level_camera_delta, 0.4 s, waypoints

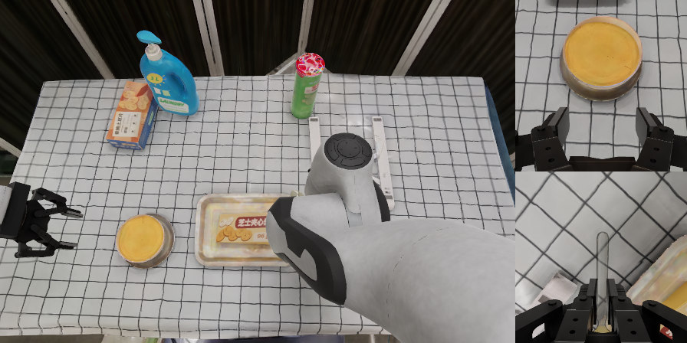R 124 756 198, 0 100 -3, -78 -2 -63, 8. L -410 685 150, 50 87 0, 0 0 -100, 55. Camera 839, -2 92 38, 100 2 0

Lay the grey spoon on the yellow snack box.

R428500491495443503492 L500500500500500500501
